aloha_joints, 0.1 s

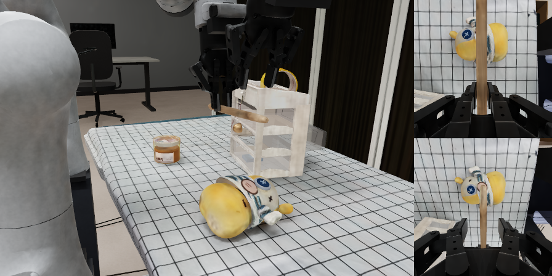R joints 23 -35 -21 -149 3 116 45, 365 -196 302, -2 26 -97, -100 -7 0, 45. L joints -1 -16 -38 -143 -25 135 20, 354 -61 236, 2 -18 -98, -100 -7 0, 15. Camera 93 -716 372, 32 90 -29, 94 -33 1
[-0.013, -0.286, -0.657, -2.503, -0.436, 2.350, 0.350, 0.17, 0.405, -0.609, -0.372, -2.602, 0.057, 2.032, 0.788, 0.52]

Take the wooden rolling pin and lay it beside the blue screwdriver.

[-0.013, -0.290, -0.657, -2.508, -0.436, 2.350, 0.350, 0.00, 0.413, -0.576, -0.370, -2.668, 0.057, 2.127, 0.784, 0.52]
